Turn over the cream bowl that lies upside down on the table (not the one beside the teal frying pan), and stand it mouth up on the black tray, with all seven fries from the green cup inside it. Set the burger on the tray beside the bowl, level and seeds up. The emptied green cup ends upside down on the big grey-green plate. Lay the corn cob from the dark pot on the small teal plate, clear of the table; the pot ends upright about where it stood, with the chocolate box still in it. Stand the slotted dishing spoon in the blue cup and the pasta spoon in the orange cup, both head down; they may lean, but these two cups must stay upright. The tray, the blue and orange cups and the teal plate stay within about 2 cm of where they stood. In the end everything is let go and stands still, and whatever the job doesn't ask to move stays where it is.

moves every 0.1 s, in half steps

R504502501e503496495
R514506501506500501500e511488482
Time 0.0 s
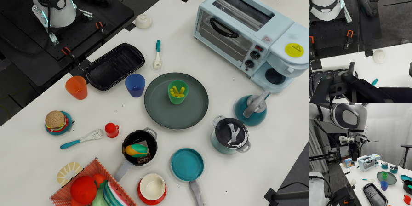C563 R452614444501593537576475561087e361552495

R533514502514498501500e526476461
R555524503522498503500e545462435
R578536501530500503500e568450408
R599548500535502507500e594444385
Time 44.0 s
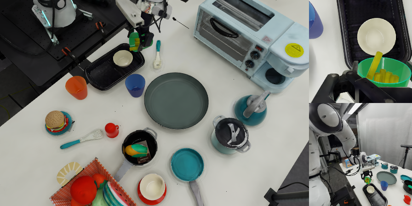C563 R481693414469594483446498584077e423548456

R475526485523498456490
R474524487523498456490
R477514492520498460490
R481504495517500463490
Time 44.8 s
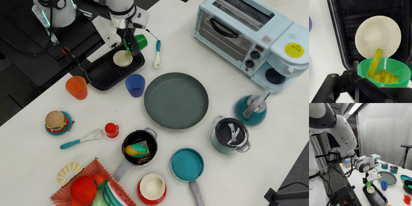C563 R477697412503600507446496584077e414545455

R485494486510500469490
R485496486509500471490
R485496484509500471490
R483496485509500473490
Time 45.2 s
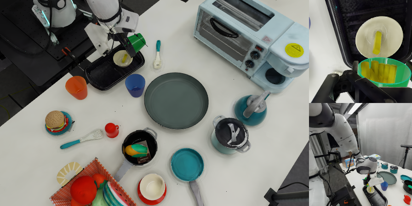C563 R476697411519597515446497584077e412545455

R483496487511500474490
R482496489513498474490
R484496490513498472490
R486494488515500473490
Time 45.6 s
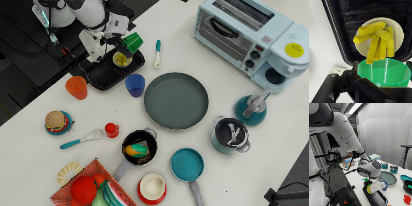C563 R474697411532592523445499584077e411545453

R489494485515500473490
R490494483515502475490
R488498483515502475490
R487502484515502475490
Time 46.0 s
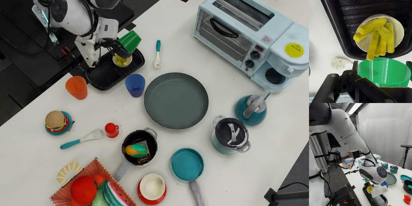C563 R474694411545584530445500584077e410545452

R487508484510500484490
R487512484506500493490
R491516487
R494516490
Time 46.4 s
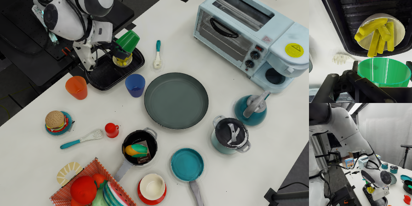C563 R473693410550580533445500584077e409545450

R492516492
R492516492
R492516492
R494512492
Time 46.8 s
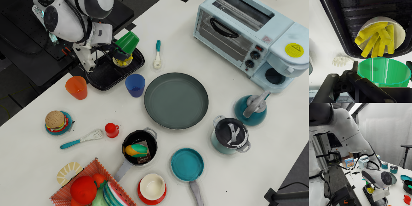C563 R473695409550580533445500584077e410546449

R497506495
hold
hold
R501498504
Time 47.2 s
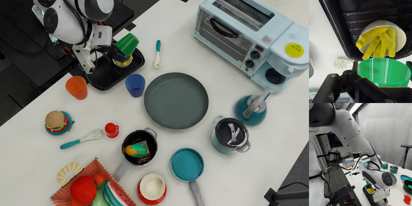C563 R473696409550580533445499584077e411546448

R501498504
hold
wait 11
R512478509
R525458516
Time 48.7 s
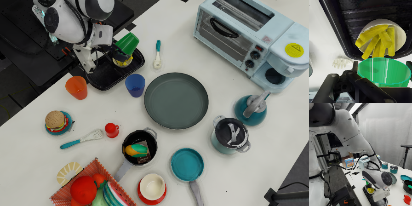C563 R473696409549580533445499584077e411546448

R547436520500498500490
R561422521500492500490
R566436506500486500490
R567454488502482500490
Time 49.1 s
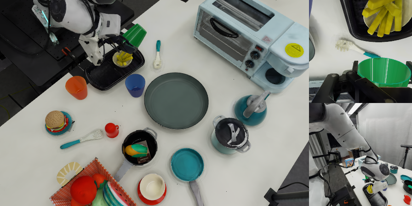C563 R482685411550580534443501582077e407544454

R565476471502480500490
R563496460503480503490
R565510454505480505490
R567520453505480505490
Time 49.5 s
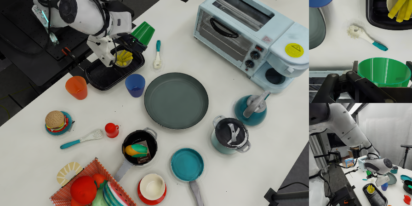C563 R489680408549579537437503577077e409545452

R570526451504482507490
R570530449504482507490
R570530449505482505490
R569530447505482505490
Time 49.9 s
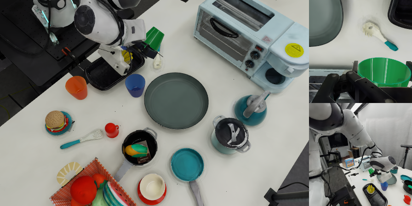C563 R500681400545580540430503572077e418549446

R569532447505482505490
R567532447507484506490
R567534447507484506490
R565534444505484505490
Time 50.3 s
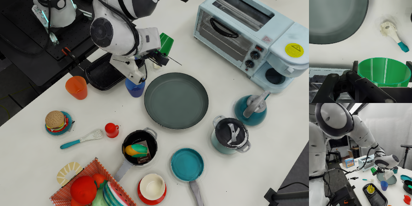C563 R509682394542579544426503567077e426555440

R563536444505482505490
R563538444505482505490
R562540443507482506490
R562542443507482506490
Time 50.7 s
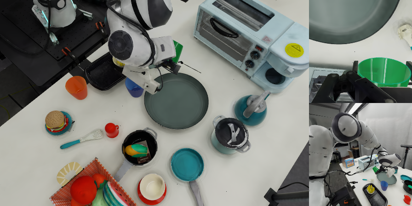C563 R516684388539580546421503562077e432560434

R560544443507482504490
R558546442507482504490
R553546445507482504490
R550548449507482504490
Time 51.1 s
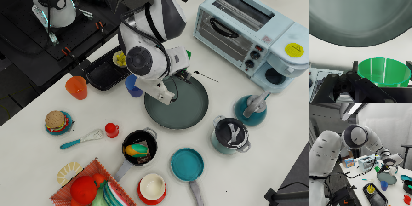C563 R525687382535580549417502555077e438569428

R545550451507482506490
R542554455505482505490
R531568465505486503490
R521580472505488503490
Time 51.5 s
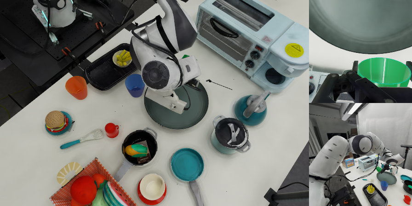C563 R531692376530580552412502548077e443580422

R511584480507492504490
R504582484505494503490
R501570488506496501490
R499560489504496501490
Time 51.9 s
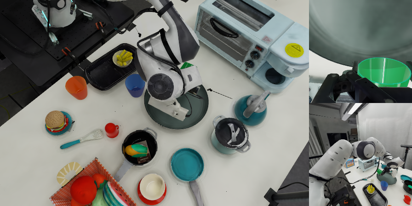C563 R532701375529579553412500547077e446587419

R497548487
R496544483
R495542480
R495544478
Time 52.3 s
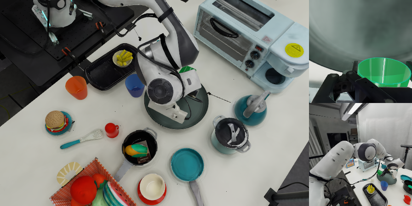C563 R532705375528579554412499547077e446590417

R493550478
R493554478
R492560475
R490562473
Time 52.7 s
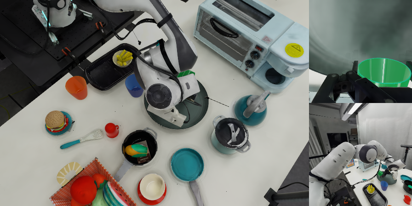C563 R531708373529579554412500547077e446593416

R491560477
R487568476
R485574476
R485578476
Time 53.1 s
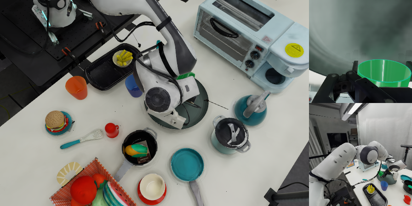C563 R531708371530578555412500547078e446594415

R483582475
R484580480
R484580482
R483580484499494504490
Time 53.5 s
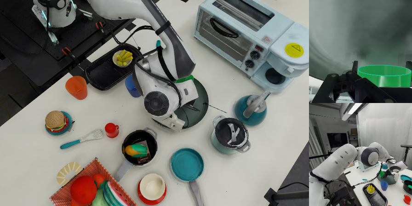C563 R531710369530578555412501548078e446596413

R483582484499494504490
R484576488499494504490
R484572490
R485566492
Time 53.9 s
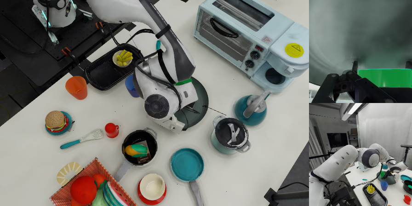C563 R531712368529578555412500547078e446598413

R485562494
R485562494
R485562494
R485562494
R485562494
R492528498500496502514
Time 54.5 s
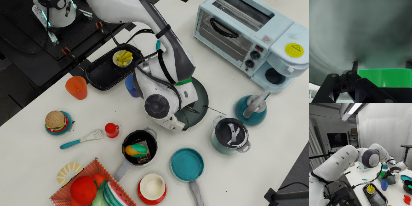C563 R531712368529579555412500547078e446598413

R498494501500496502510
R498496501501496502510
R496496499501498502505
R488478489
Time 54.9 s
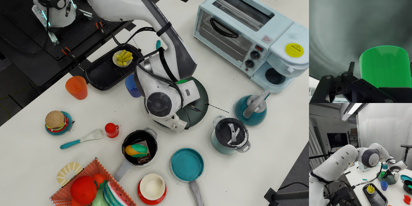C563 R532711369529579554411501546087e446598413

R482460483
R474428471
R467402465
R466386463505500503500
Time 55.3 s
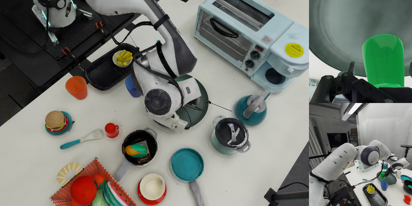C563 R530700364529579553411502546087e444593413

R466382465505500503500
R472382479505498503500
R479384493505498505500
R483424502505498505500
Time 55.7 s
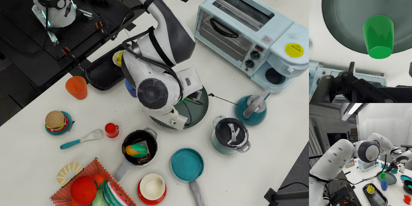C563 R528680360530579553411502546087e439586413

R486464505505500505500
R486498505505500505500
R483516504505500505500
R483520504505500505500
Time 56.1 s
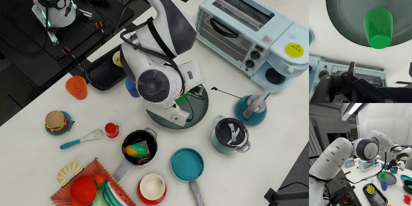C563 R528675360529579553411502546087e438584414

R483520502505500505500
R487516501505500503500
R492510498
R499506498
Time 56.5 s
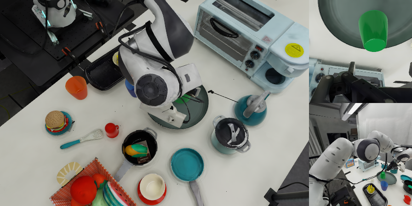C563 R526677361528579555411500546087e438584413

R503502497
R505500497
R505498497
R505498497
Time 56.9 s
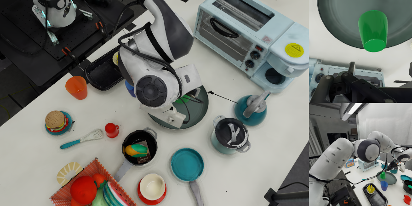C563 R526677361528578555411499546087e437585413

R503500497
hold
hold
hold
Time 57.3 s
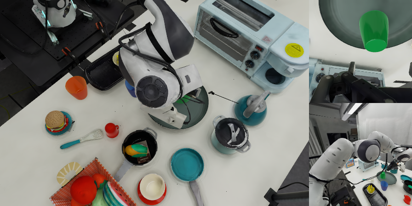C563 R526677360528578555411500546087e438585413

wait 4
R493504496498500501500e500496502
R469514482492504506500e498486508
R434530459486510515500e493472513
R391544434476518521500e486454523
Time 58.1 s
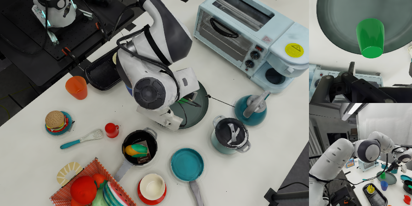C563 R521680356525581553412497547087e437585413

R346552414469524527500e477434534
R301546407462530530500e468412546
R261530410457532531500e458394560
R227510422455534530500e450382570
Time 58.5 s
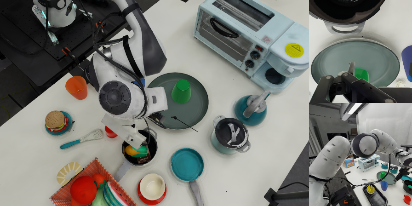C563 R493689338516593534421492560087e434579415

R297496462468524519500e458402562
R288486482471524518500e451402566
R272486497469524517500e445404571
R241488506467528518500e438402575
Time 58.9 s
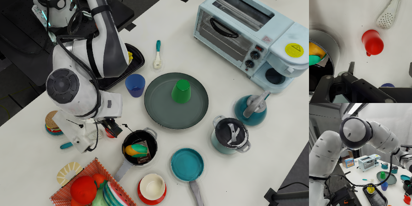C563 R459689328507598517431493572087e429569421

R235486529469528515500e429404577
R259488551475526510500e425410576
R304490569480522505500e429420571
R356494573483516502500e437434563
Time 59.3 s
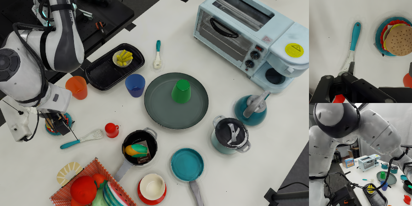C563 R425688328500600506442495581087e422560427

R412496565488508499500e452450554
R460498552491502496500e465462541
R488498538493498496500
R498498526495498497500
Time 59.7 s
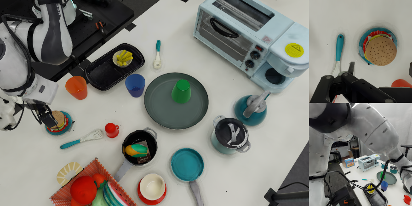C563 R414688334498600503446497584087e418556431

R499496520495498497500
R496496517495498497500
R494496517495500497500
R493498519
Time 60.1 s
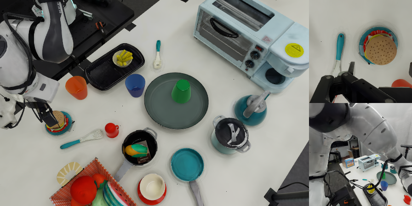C563 R414688335499600501446499584087e418555432

R496498517
R497500512
R499500506
hold
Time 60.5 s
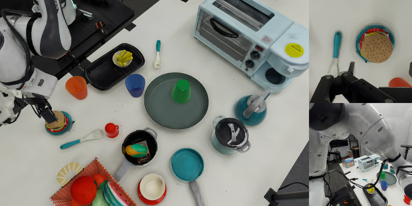C563 R414687337500600500446500584087e416553434

hold
R499502496
R499502496
R499502496
R499502496
R499502496
R499502496
R499502496
R499502496
R499502496
R499502496
R499502496
R499502498
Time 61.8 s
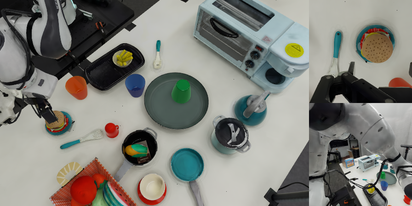C563 R414687337500600500445500584087e416553434

hold
hold
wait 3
R494520499
R486542497
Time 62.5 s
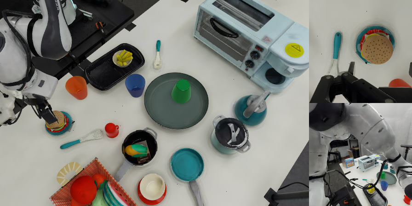C563 R413688337499600500445499584087e417554433

R487562495
R489570493
R493564494
R500554492
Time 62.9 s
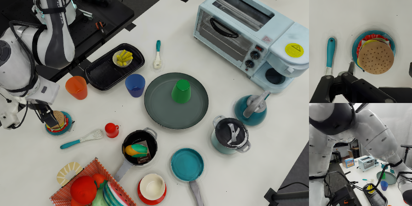C563 R411696337498600501446498584087e420558429

R504542491
R504534491
R504528491498500493500
R504524493498500493500
